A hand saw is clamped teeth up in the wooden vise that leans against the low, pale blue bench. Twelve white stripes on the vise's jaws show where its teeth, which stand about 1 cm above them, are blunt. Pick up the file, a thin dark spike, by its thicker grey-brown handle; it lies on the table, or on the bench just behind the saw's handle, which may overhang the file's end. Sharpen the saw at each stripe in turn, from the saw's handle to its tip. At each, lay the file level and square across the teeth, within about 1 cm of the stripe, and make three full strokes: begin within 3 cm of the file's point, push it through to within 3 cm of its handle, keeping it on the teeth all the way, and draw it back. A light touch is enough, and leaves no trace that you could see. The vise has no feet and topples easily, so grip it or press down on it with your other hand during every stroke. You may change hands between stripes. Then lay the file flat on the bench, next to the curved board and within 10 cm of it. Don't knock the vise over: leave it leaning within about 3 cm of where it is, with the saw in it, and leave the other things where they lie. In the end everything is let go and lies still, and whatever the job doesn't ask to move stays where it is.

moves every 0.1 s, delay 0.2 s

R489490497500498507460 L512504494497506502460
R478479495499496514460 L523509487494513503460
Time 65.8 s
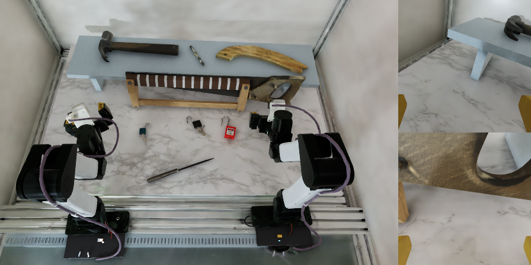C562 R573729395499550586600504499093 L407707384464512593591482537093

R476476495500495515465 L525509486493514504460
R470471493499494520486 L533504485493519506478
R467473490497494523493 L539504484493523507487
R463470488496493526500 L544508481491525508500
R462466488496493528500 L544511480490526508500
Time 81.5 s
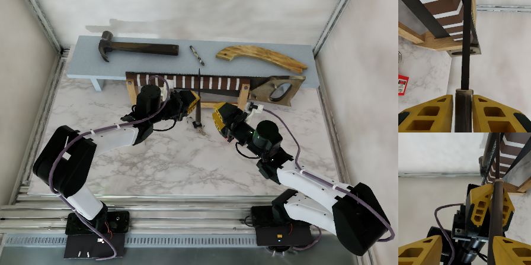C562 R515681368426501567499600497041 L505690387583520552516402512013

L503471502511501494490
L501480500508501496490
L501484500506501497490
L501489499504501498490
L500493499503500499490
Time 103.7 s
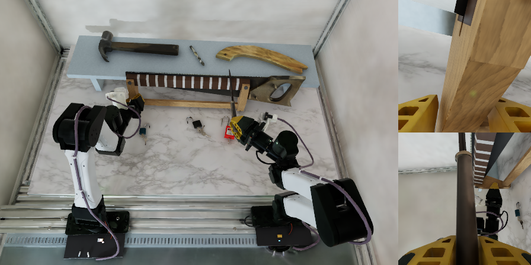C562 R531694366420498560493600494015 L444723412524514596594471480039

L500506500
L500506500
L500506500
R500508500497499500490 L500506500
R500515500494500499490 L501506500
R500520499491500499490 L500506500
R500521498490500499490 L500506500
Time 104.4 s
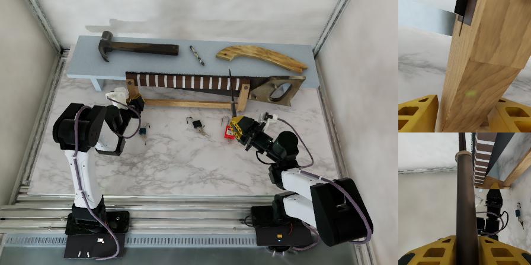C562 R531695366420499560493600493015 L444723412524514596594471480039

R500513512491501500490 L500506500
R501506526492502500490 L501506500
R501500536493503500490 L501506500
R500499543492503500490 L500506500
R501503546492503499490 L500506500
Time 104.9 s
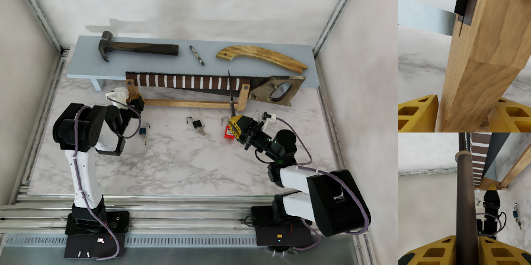C562 R530696369420500560493599492015 L444723412524514596594471480039

R501504548493503499490 L500506500
R501505549494503499490 L500506500
R501505549495502499490 L500506500
R502505547495502499490 L500506500
R501504518496501499490 L500506500
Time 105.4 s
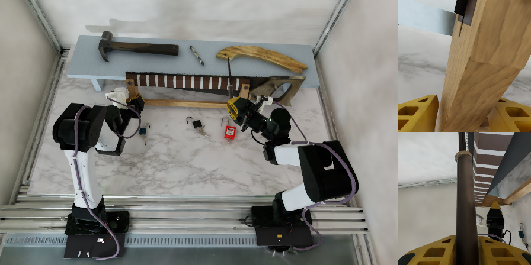C562 R529695386422502563493599488015 L444723412524514596594471480039

R500503488497498499490 L500506500
R498502470497497500490 L500506500
R501503460498497500490 L501506500
R500505456498497500490 L500506500
R501506456498497500490 L501506500
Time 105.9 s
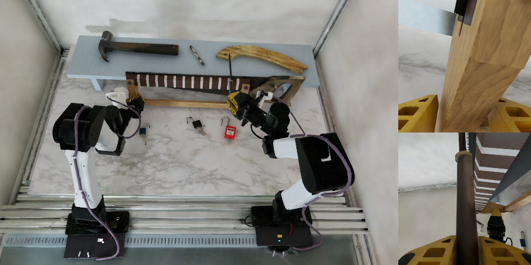C562 R529695388423502564493599488015 L444723412524514596594471480039

R502508456498497500490 L500506500
R503511457497497500490 L500506500
R503513458497497500490 L500506500
R502510488495499500490 L501506500
R500506517493501499490 L500506500
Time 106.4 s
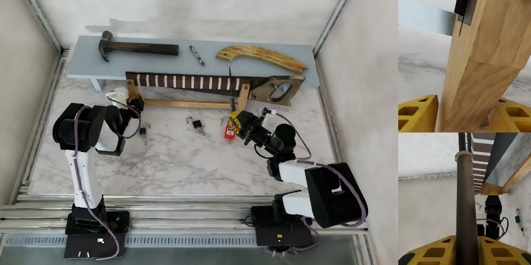C562 R530696370421500561493599491015 L444723412524514596594471480039

R500503534493502499490 L500506500
R499501543493502499490 L500506500
R500504545493503499490 L501506500
R500504547493502499490 L500506500
R500505548494502499490 L500506500
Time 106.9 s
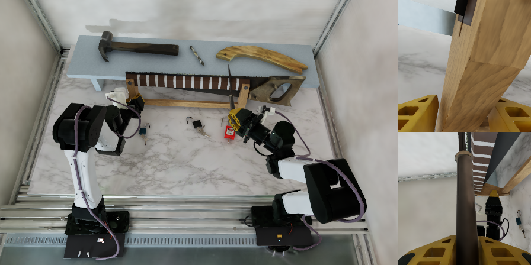C562 R530695376421501562493599490015 L444723412524514596594471480039

R502505549495503499490 L500506500
R502505547496502499490 L500506500
R501504517496500499490 L500506500
R500503488497498499490 L501506500
R498502470497497499490 L501506500
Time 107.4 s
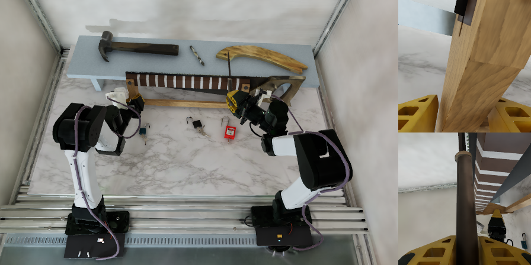C562 R529695393423502564493599488015 L444723412524514596594471480038

R500503459498497499490 L500506500
R500504457498497499490 L500506500
R501506457498497500490 L500506500
R502509457498497500490 L501506500
R503511457497497500490 L500506500
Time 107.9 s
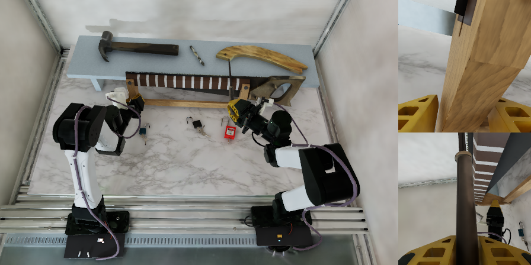C562 R529695381422501563493599489015 L444723412524514596594471480038

R503513458497497500490 L500506500
R502509487495499499490 L500506500
R501506517494501499490 L500506500
R500503534493502499490 L500506500
R499502543493502499490 L500506500
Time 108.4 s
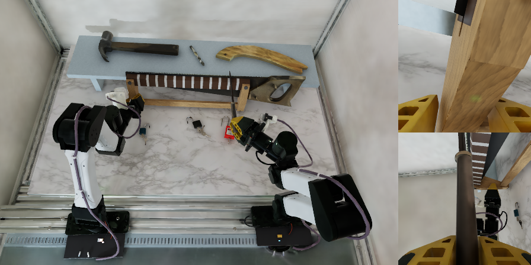C562 R531696367421499561492599491015 L444723412524514596594471480038

R500504545493502499490 L500506500
R500504547493502499490 L500506500
R500504548494502499490 L501506500
R501505548495502499490 L501506500
R501505546496502499490 L501506500
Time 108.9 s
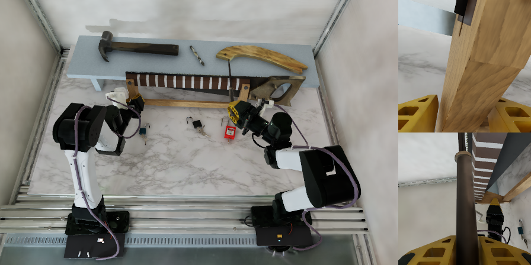C562 R529695383422502563493599489015 L444723412524514596594471480038

R500504517497500499490 L500506500
R499503487497498499490 L500506500
R499502470497497499490 L500506500
R501503460498497499490 L500506500
R500504457498497500490 L500506500
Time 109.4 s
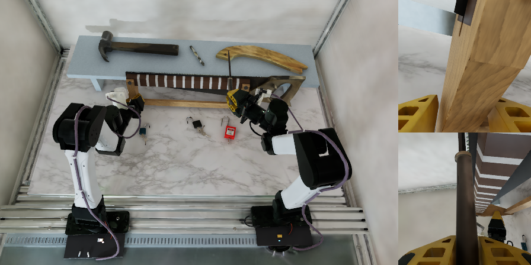C562 R529695391423502564493599488015 L444723412524514596594471480038

R501505456498497500490 L500506500
R502508456498497500490 L500506500
R503511457497497500490 L500506500
R503513459497497500490 L500506500
R501495475504498500490 L500506500
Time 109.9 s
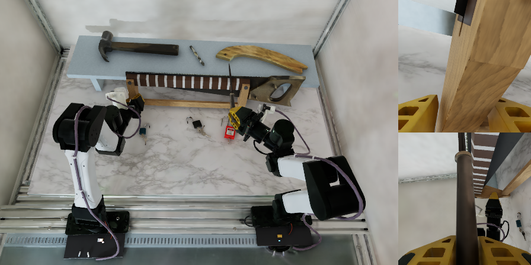C562 R530695374421500562493599490015 L444723412524514596594471480038

R499477491510498501490 L500506500
R491481500508499501490 L501506500
R485489502504500500490 L501506500
R483493503 L501506500
R487496507502502500490 L500506500
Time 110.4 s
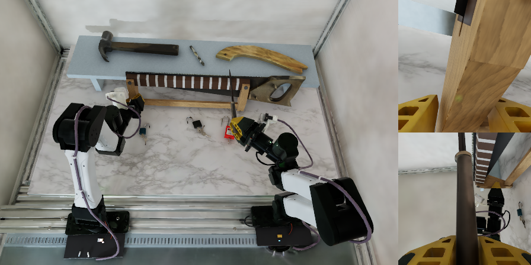C562 R529694365420496560491599494015 L444723412524514596594471480038

R491496510502504500490 L500506500
R492492510503504501490 L500506500
R492490509504503501490 L500506500
R493491509503503501490 L500506500
R492492508502502501490 L500506500
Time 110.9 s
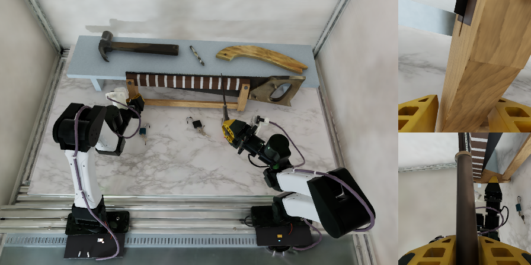C562 R524696364419498559492599492015 L444723412524514596594471480038

R493492508 L500506500
R495492508 L500506500
R498492508 L500506500
R498492507 L500506500
R498492507 L501506500
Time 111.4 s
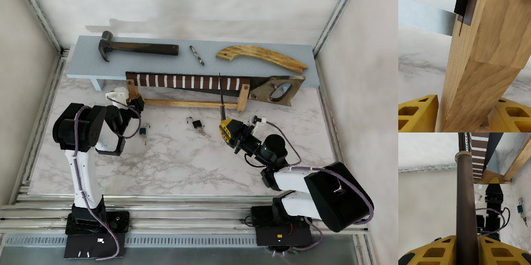C562 R522697364420498560491599492015 L444723412524514596594471480038

R498494505 L501506500
R499497503 L501506500
L500506500
L500506500
L500506500
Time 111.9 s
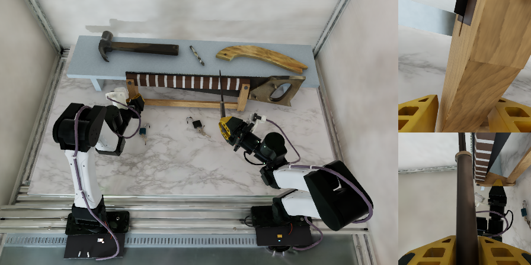C562 R522695366421497561491599494015 L444723412524514596594471480038

L500506500
L500506500
L500506500
L500506500
R502508500497501499490 L500506500
R503516501494501498490 L500506500
R503523500491501497490 L500506500
R504528499489501496490 L500506500
R502521512489502497490 L500506500
R501519527489504497490 L500506500
R501518528489504497490 L500506500
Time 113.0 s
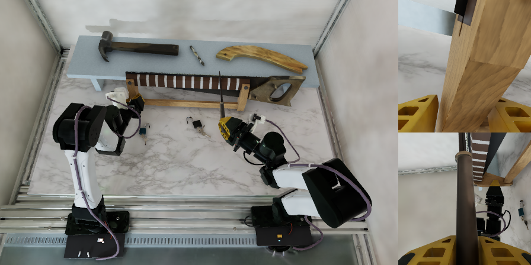C562 R521696367421498561492599492015 L444723412524514596594471480038

R501519531490504497490 L500506500
R501520533490504497490 L500506500
R501520540490505498490 L500506500
R502519542491505498490 L500506500
R503519542492505498490 L500506500
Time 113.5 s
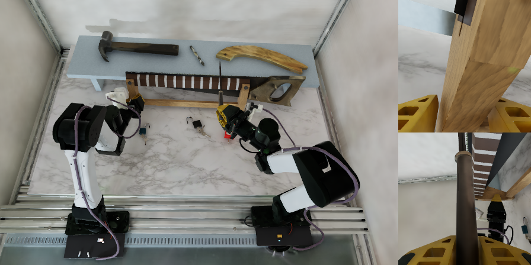C562 R520696380424500565492599491015 L444723412524514596594471480038

R504519541492505498490 L500506500
R503517511492502499490 L500506500
R502516481492499499490 L501506500
R501515463492497499490 L501506500
R504516453492496499490 L500506500
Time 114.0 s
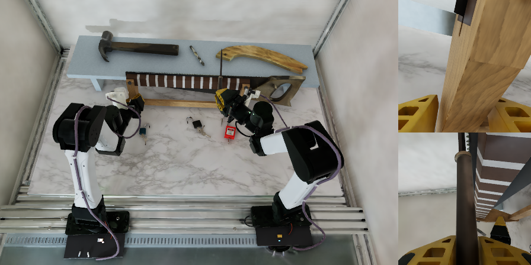C562 R519696394427500568492599492015 L444723412524514596594471480038

R503517450492495499490 L500506500
R505518450493495499490 L500506500
R506521449492495499490 L500506500
R507523449492495499490 L500506500
R507524449492495499490 L500506500
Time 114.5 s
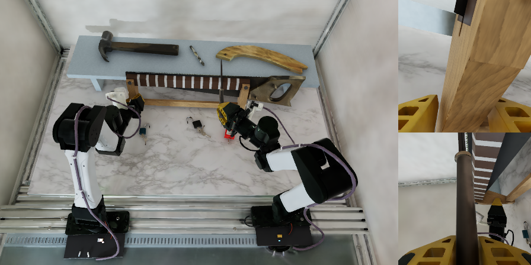C562 R521696379424499565492599491015 L444723412524514596594471480038

R504522479491498498490 L500506500
R501520509490501497490 L500506500
R500518528490504497490 L501506500
R499518537490504497490 L501506500
R500518539490505497490 L501506500
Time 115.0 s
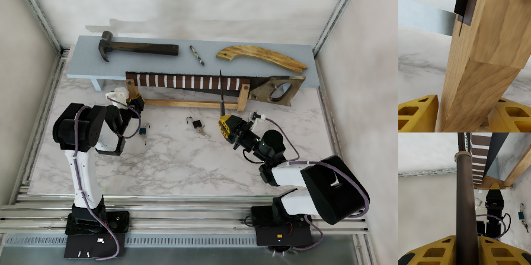C562 R521696370422499562492599492015 L444723412524514596594471480038

R501518541490505498490 L500506500
R501519541491505498490 L500506500
R503519542492505498490 L500506500
R504518541492505498490 L500506500
R503517511492502499490 L500506500
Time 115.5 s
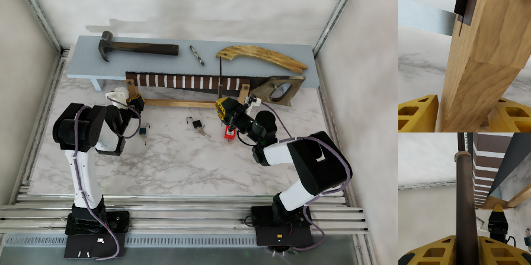C562 R519696387425500566492599491015 L444723412524514596594471480038

R502516482492499499490 L500506500
R501515464493497499490 L500506500
R504516453493496499490 L500506500
R504517449493495499490 L500506500
R505517449492495499490 L500506500
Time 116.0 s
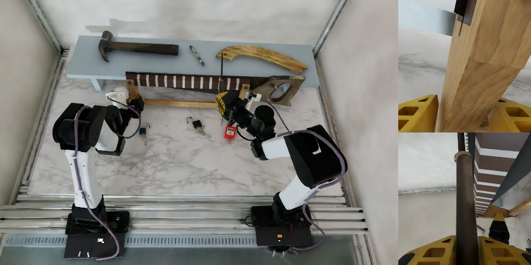C562 R520696389426500568492599491015 L444723412524514596594471480038

R506519448492495499490 L500506500
R506522449492495499490 L501506500
R507524450492495499490 L501506500
R505522480491498498490 L500506500
R502519510490501498490 L500506500
